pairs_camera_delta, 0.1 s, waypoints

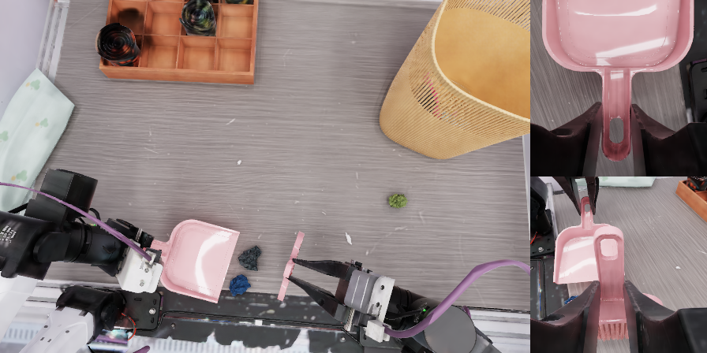R 47 143 515, -94 -32 11, 33 -93 16, 22. L -216 128 621, 58 27 77, -30 95 -11, 25. Camera 751, 0 -18 -98

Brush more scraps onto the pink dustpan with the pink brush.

R: position x=-15 y=+7 z=+9 rotation rx=+0.1 ry=-1.3 rz=-3.6 grip=-22 | L: position x=+0 y=+17 z=+38 rotation rx=-3.0 ry=-1.7 rz=+0.9 grip=-25
